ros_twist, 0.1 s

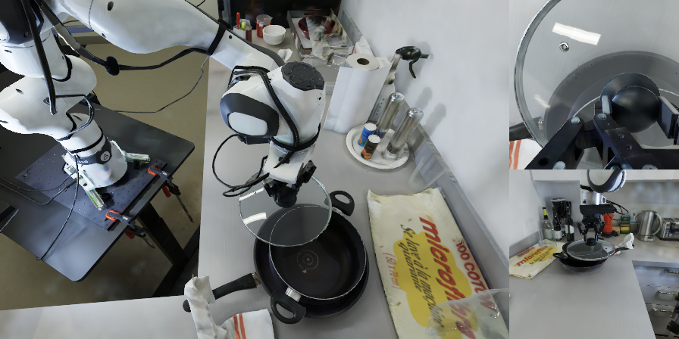R 641 79 198, 1 -1 -100, 65 76 0, 47. Camera 733 -277 778, -27 54 -80, 90 44 -1

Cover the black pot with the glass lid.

twist: {linear: {x: 0.128, y: -0.067, z: -0.002}, angular: {x: 0.00, y: 0.00, z: 0.00}}
gripper: {position: 0.007}
